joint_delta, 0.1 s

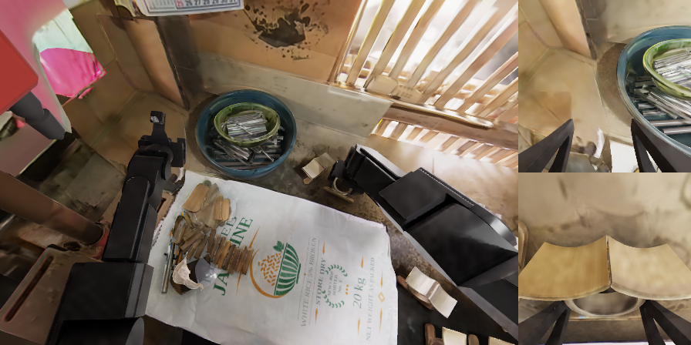R joints -33 14 38 -37 -54 -34 59, 562 -260 32, -5 2 -100, -47 -88 1, 67. L joints 6 -8 0 85 1 -1 -33, 613 265 214, 85 6 -52, -1 -99 -13, 57. Torso joints 60. Base. Camera 218 24 726, 50 -1 -87, 0 -100 1

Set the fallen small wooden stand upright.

R499500499495499495506459 L500500500500500500500501
